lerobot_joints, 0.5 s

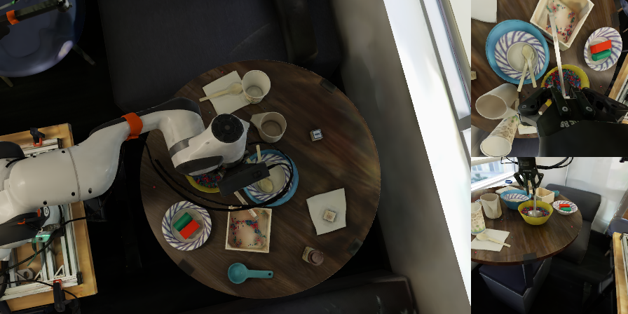R joints -1 20 5 -95 -11 113 -95, 643 10 127, -5 -13 -99, -97 -23 8, 27. Camera 644 -132 1347, 2 14 -99, 98 -19 0
{"j1.pos": -0.9, "j2.pos": 20.4, "j3.pos": 5.3, "j4.pos": -95.5, "j5.pos": -10.9, "j6.pos": 112.6, "j7.pos": -95.2, "grip.pos": 30}

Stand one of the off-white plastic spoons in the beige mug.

{"j1.pos": 3.1, "j2.pos": 28.8, "j3.pos": 6.2, "j4.pos": -82.3, "j5.pos": -17.4, "j6.pos": 108.3, "j7.pos": -102.2, "grip.pos": 31}
